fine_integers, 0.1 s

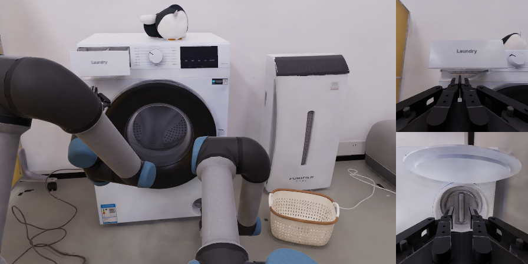R 802 -200 87, 100 0 0, 0 0 -100, 24. L 643 202 719, 93 0 38, 0 -100 0, 1. Camera -414 0 991, 91 -13 -38, -14 -99 0
80235,-19962,8666,-12083,12102,-12114,2393,64302,20246,71892,17545,34,26055,132

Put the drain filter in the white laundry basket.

82701,-19962,8667,-12067,12114,-12110,2421,64296,20220,71893,17549,32,26051,5
